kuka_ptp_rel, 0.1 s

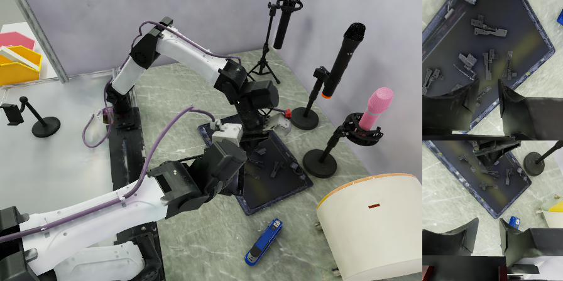R joints 16 58 44 -29 -21 -35, 269 -187 167, 58 53 -63, 78 -57 24, 44. L joints -41 130 109 -40 7 -7, 390 -53 72, 30 -42 -86, -60 -78 17, 37. Camera 118 -482 741, 19 59 -79, 96 -29 1

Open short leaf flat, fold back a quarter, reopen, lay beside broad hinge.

R: GRIP(43.9)
L: PTP_REL {A1 2.37, A2 -4.96, A3 -4.36, A4 0.46, A5 -0.42, A6 0.22}
L: GRIP(38.4)
